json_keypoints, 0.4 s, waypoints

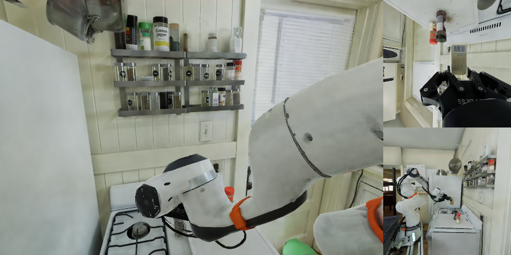R 490 91 303, 51 -80 -32, 84 54 -2, 46. Camera -3 498 638, 77 -60 -23, -62 -79 0
{"arm": {"points": [428.7, 186.8, 341.0, 462.2, 73.0, 303.3, 517.7, 109.1, 301.7]}}

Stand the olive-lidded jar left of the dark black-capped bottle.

{"arm": {"points": [430.6, 171.5, 235.3, 475.4, 66.5, 196.0, 498.7, 80.0, 195.9]}}
